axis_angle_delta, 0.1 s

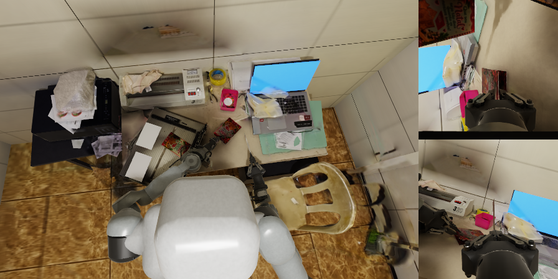R 332 -271 144, 98 12 -13, 15 -95 29, 1. L 468 -129 29, 61 -61 -52, -37 36 -86, 12. Camera 55 -42 1232, 32 -2 -95, -6 -100 0

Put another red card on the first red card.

right position: 2.6 1.1 -0.3; rotation: 0.89 0.40 0.19 18.1; gripper: 0.0
left position: -0.3 0.1 -0.6; rotation: -0.37 -0.63 -0.68 0.1; gripper: 1.4
